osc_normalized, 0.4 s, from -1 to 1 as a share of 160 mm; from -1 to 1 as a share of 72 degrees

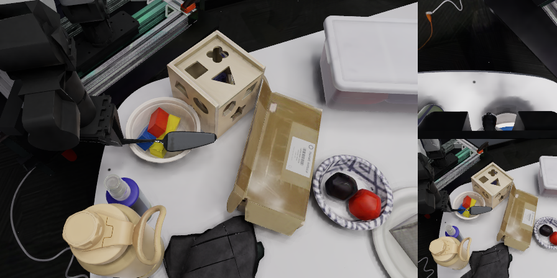R 265 -158 86, -2 -4 -100, -67 74 -1, 14. Camera 563 -229 582, -30 34 -89, 75 67 0

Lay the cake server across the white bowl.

[0.003, 0.001, 0.002, -0.001, 0.001, -0.004, 1.00]
